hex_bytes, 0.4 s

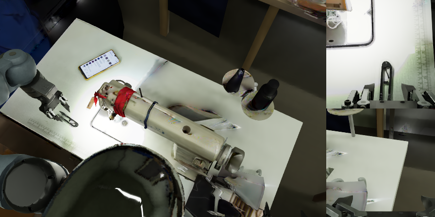R 368 960 97, 17 61 78, 98 1 -22, 103. L -367 1034 428, 17 98 -10, -52 0 -85, 44. Camera 1089, 0 91 40, 100 0 0

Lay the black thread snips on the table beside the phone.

8008008008008008000007F78078867EC7BA864943
